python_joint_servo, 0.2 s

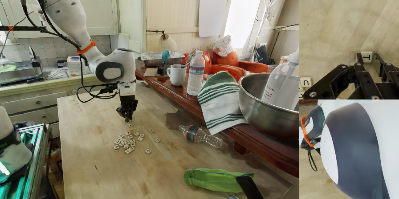R joints 5 14 0 -139 -1 153 65, 490 45 19, 0 -1 -100, 86 51 0, 24. Camera 307 -601 478, 38 80 -46, 91 -42 1
arm.servo_j([0.094, 0.250, -0.004, -2.423, -0.010, 2.679, 1.131])
arm.gripper.move(0.024)

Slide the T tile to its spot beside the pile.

arm.servo_j([0.093, 0.273, -0.003, -2.408, -0.010, 2.687, 1.129])
arm.gripper.move(0.031)
